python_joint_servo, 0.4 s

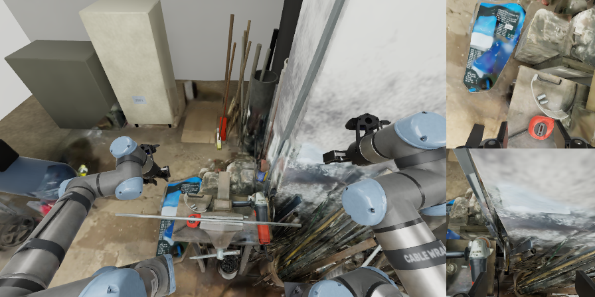R joints -71 -54 -112 -78 82 15, 372 -392 545, 45 1 -89, 3 -100 1, 88. L joints -72 -72 -132 -56 79 -1, 411 281 306, 22 -13 -97, 28 -94 19, 50. Camera -73 -21 1079, 67 3 -74, 6 -100 1
right.servo_j([-1.247, -0.944, -1.954, -1.369, 1.437, 0.255])
right.gripper.move(0.088)
left.servo_j([-1.254, -1.263, -2.298, -0.986, 1.383, -0.013])
left.gripper.move(0.050)

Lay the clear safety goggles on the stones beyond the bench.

left.servo_j([-1.364, -1.515, -2.352, -0.768, 1.363, -0.230])
left.gripper.move(0.037)
